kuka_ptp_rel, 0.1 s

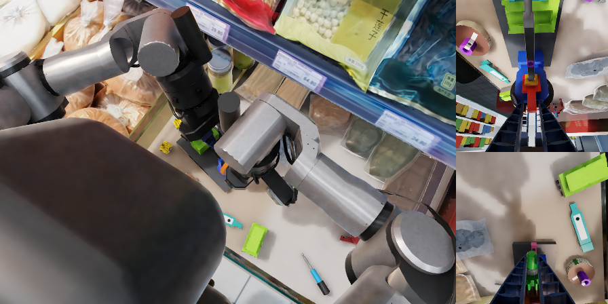R joints -71 -36 69 -103 -66 89 96, 321 -32 106, 4 -1 -100, -97 23 -4, 14. L joints -43 39 -31 -101 78 87 -35, 338 44 144, -11 -49 -86, 97 -23 0, 21. Camera 112 -112 886, 28 18 -94, 54 -84 0

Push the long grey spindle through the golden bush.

R: PTP_REL {A1 -0.01, A2 -0.05, A3 -0.03, A4 -0.08, A5 -0.03, A6 0.02, A7 0.02}
R: GRIP(0.0)
L: PTP_REL {A1 0.05, A2 0.03, A3 0.06, A4 -0.08, A5 -0.05, A6 -0.03, A7 0.07}
L: GRIP(26.5)
